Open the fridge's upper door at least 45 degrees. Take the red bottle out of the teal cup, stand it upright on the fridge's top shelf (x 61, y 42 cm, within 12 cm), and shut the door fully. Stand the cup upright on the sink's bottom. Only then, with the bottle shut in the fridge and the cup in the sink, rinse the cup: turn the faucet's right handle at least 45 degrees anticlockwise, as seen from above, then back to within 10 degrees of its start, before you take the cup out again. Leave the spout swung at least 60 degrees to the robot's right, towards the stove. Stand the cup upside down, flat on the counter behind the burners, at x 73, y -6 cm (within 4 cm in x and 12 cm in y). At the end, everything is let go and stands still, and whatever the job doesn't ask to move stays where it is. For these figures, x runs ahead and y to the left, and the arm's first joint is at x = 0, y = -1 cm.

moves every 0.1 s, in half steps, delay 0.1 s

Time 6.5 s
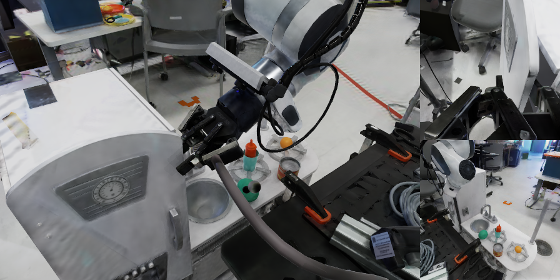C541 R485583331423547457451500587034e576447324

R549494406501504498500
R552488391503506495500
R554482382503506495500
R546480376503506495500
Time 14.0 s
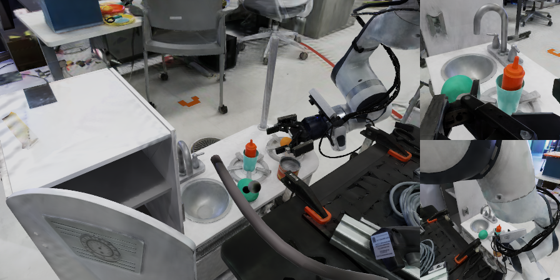C541 R543638411405528487486500599088e603514362

R498494507
hold
hold
hold
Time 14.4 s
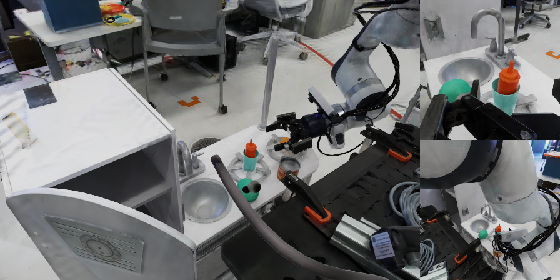C541 R542637413404526487487500599088e604515362

hold
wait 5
R481512496496502499491
R462524495493502498491
R445536495491502498484
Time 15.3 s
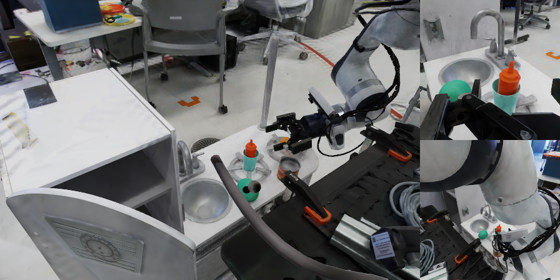C541 R542637412404525487487501599082e604516362

R437548497491504496491
R440546500493504496491
R448542504495506495500
R457532510497506497500
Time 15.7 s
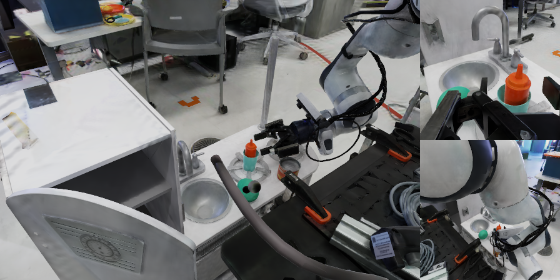C541 R533641410404525485486506599068e602520361

R464524513500508498500
R477518516500508498500
R487516515501508498500
R494512516501508498460
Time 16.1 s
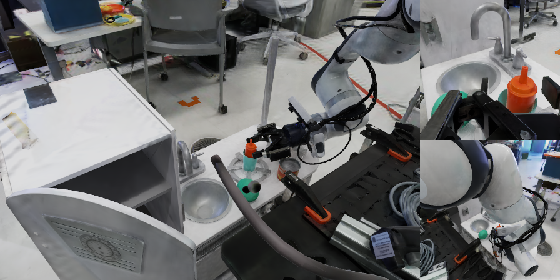C541 R529643409404525484486507599067e600523360

R496510515501508498460
R495510514500508498460
R495510514500508498460
R496510509500506498460
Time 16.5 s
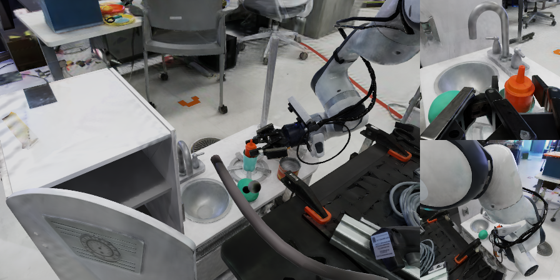C541 R528644410404525486487506599040e600523360

R495508505500502498464
R499508502501502498464
R500508500501500498464
R502494500
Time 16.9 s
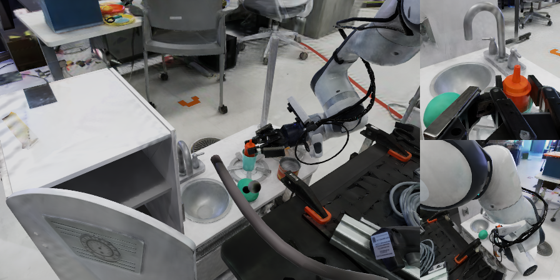C541 R528644411404525488489507599035e599523360

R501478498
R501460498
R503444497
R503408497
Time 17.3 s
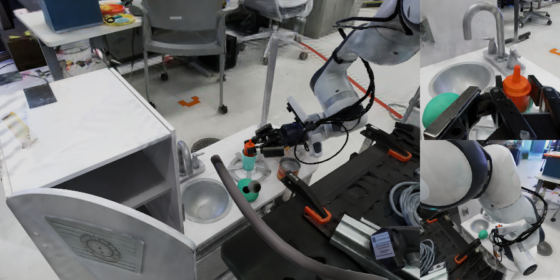C541 R527644412404525488489507599035e599522360

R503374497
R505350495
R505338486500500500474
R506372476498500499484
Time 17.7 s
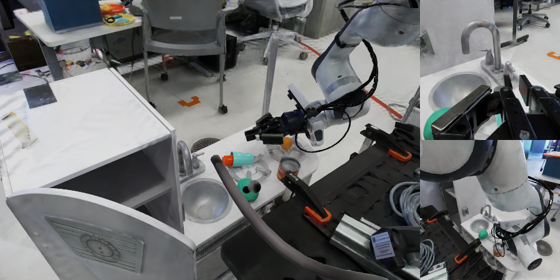C541 R527632415404525488489505599012e599512362

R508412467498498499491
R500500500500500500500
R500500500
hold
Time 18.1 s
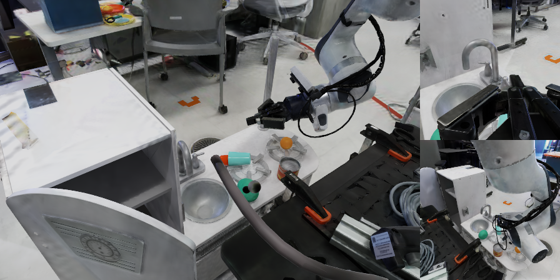C541 R527623416404527489490505599000e598502362

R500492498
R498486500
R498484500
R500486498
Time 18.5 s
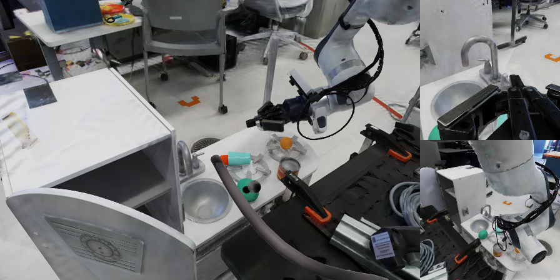C541 R527624416404527489490505599000e598503362

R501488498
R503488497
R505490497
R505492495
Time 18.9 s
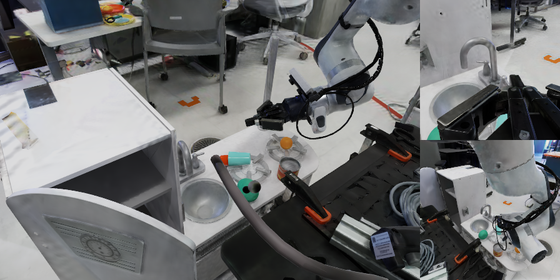C541 R526624416404526490490505599000e599503362

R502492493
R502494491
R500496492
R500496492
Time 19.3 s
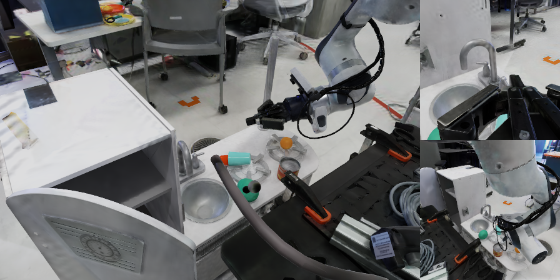C541 R527623416404525490490505599000e599503362

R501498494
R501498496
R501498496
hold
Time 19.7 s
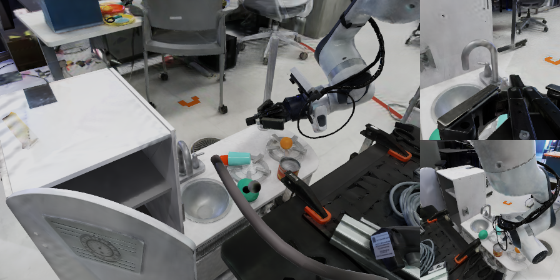C541 R527623416404525489490505599000e599503362

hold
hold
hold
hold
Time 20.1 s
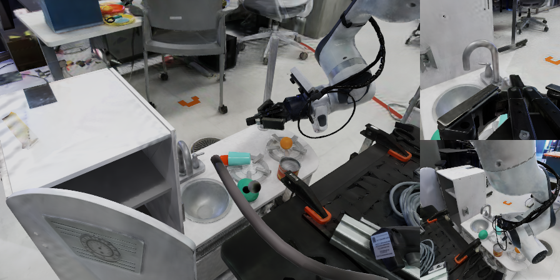C541 R527622415404525489490505599000e599502362

hold
R494516501500504473516
R487530499499508447516
R479538497500510424529
R468532493500510414520
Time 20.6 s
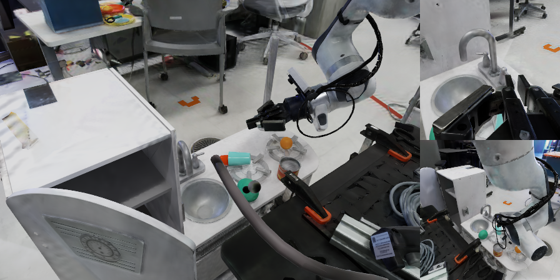C541 R527626416408538491493507600014e596499361

R467528492501510409531
R475530492501510409526
R486534491501510411530
R493540496502510413521
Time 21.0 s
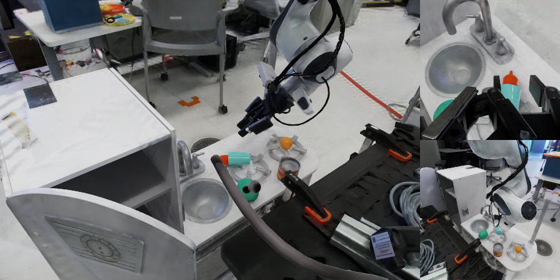C541 R521631415433574494501509600045e577488352

R500544500503512417520
R499548506504512421511
R501554512504512423510
R499562521505510427500
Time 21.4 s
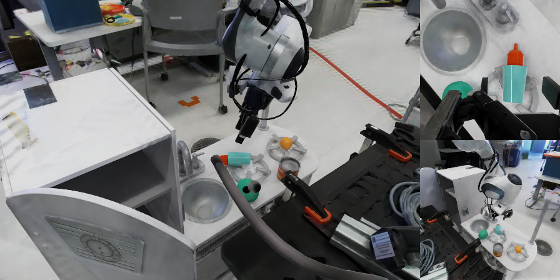C541 R520634412470595494510509599069e559488340

R495568524505508429500
R492570525504506431500
R490560525505502452500
R485548524505498470500
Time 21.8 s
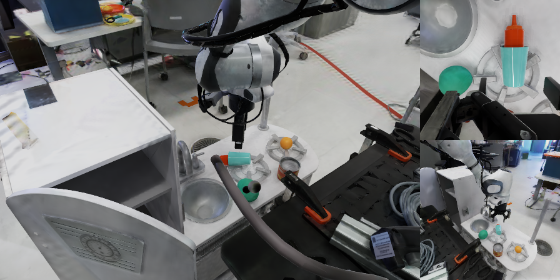C541 R522640412505600495518504598071e548498329

R484536520503496487500
R486524518501494494500
R485516514500494498500
R480512509
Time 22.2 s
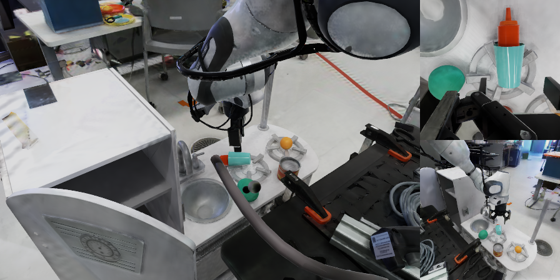C541 R523643414514599497520501598071e546507327

R477510508
R475508506
R479502505
R484498504
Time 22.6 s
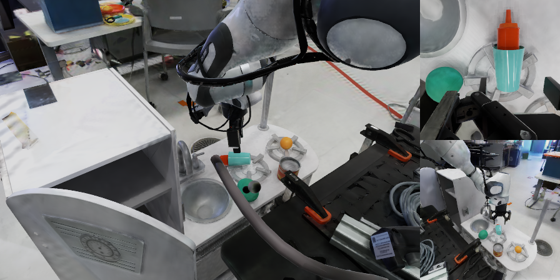C541 R522645414514599496518501598071e546509328

R493496504
R499496502
R502496500
R503498497
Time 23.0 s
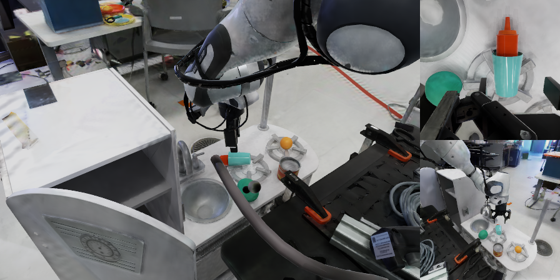C541 R520645415514599497517501599071e546510328

R503498497
R501498496
R501498496
R501498496
R501498496
R501498496
R501498496
R501498496
R501498496
R501498496
R499498496
R497498497
R497498497
R497496497
R498496499
hold
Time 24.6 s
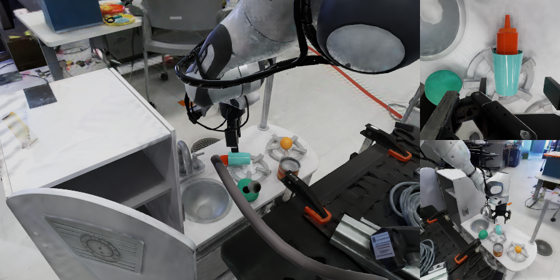C541 R520645415514599497517501599071e546510328

hold
hold
hold
hold
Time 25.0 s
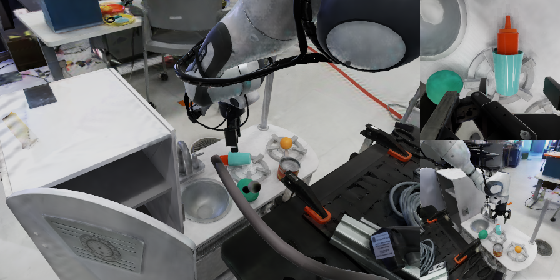C541 R520645415514599496517501598071e546510328

hold
R504522499
R505544497
R510562498502500500495
R513574501502498500495
R512574507
R507570513
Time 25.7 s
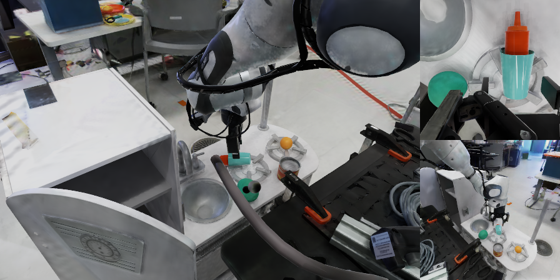C541 R522650412514599495518502598066e547512328

R500560518
R497554521
R495542522e526544524
R493534520e524534523
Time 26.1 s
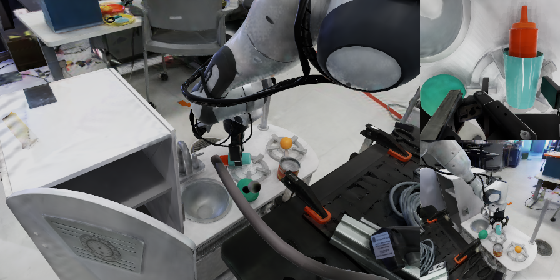C541 R523656411514599495517503599066e548516329

R495526520
R495518520
R496516517504502499460
R496516515504500499460
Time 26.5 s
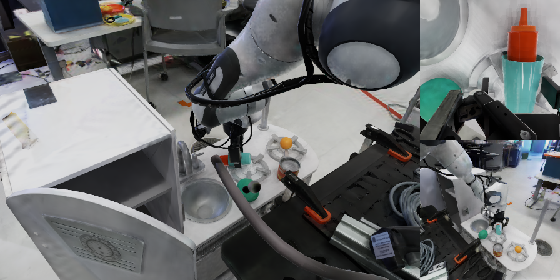C541 R523658412514599495517502599065e550517331

R495516512504500499460
R496514509502500500460
R498514499500500498460e511508512
R501514496500500498460e511506512
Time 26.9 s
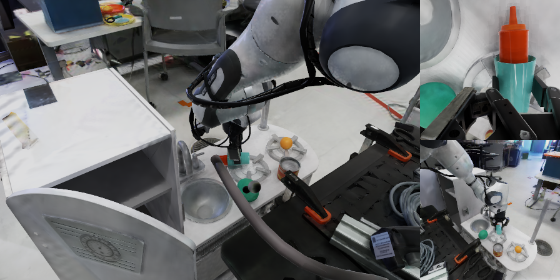C541 R522658414514599497517500598043e551519332

R501506496500500508460
R505496495501500520490
R509488494503500530490
R518476489503498538490
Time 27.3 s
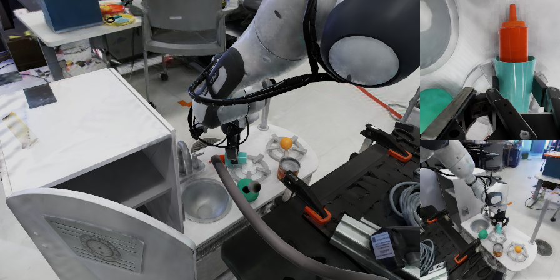C541 R520659415510599499518499598043e552518334

R525466486504498542490
R529458483505498544490
R528460481503498530490
R525464477500498516490
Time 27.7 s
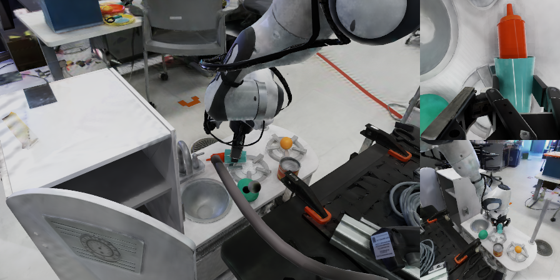C541 R521658417489599503518499598043e557511340

R516468473498498507490
R505472470
R501476471
R504480472
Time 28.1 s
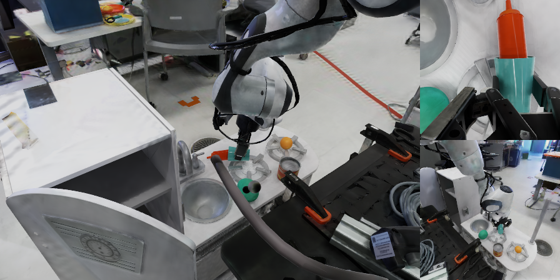C541 R522656417484599503518500598043e560507343

R510484475
R517492477
R522502482
R522508489
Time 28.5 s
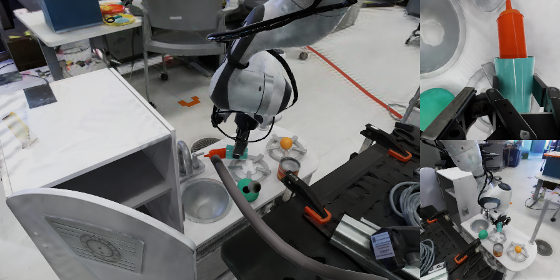C541 R521653415482598502517501599043e559503343

R515508494
R507506502
R501504506
R498502509
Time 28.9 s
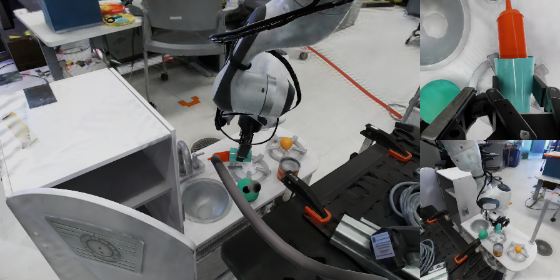C541 R524653412484599501517501598043e559502343

R498502509
R496502507
R495502505
R495502505
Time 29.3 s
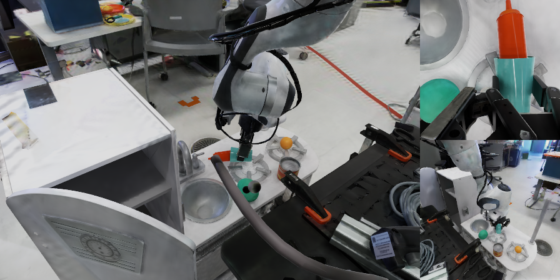C541 R524653413484599502517501598043e559502343

R495502503
R497504503
R498504500
R500506500
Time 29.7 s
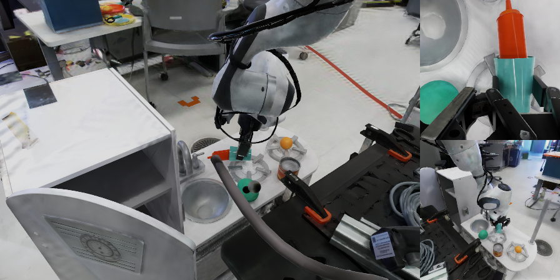C541 R523653414484599502517501599043e559502343

R500506498
R500506498
R500506500
R500506500
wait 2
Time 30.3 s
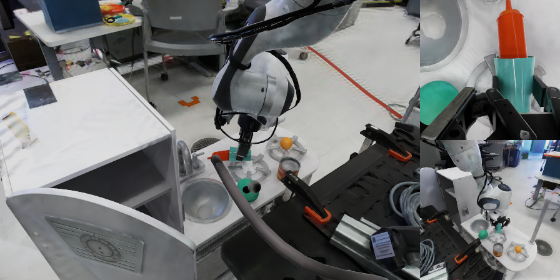C541 R523653413484599502517501599043e559503343

hold
hold
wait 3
R500496498503498512490
R500492498503498522490
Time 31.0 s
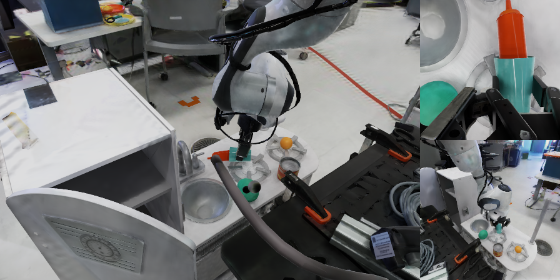C541 R523654414483599502517501599043e560503343

R502488500506496534490
R506482499507494537490
R510476498508492541490
R509468494506490544490
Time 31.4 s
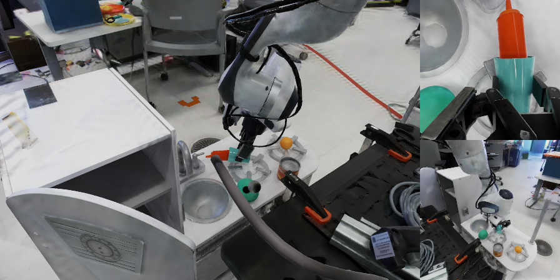C541 R523655414469595503516502599043e569503350

R506464490507488548490
R505464488508484550490
R503468487508482550490
R502474483506482550490
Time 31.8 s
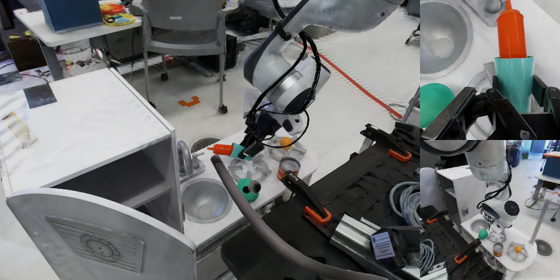C541 R524652415447584503510503599043e590504360

R497476480504480552490
R493476479504480552490
R491476482506480552490
R489476488508480551490
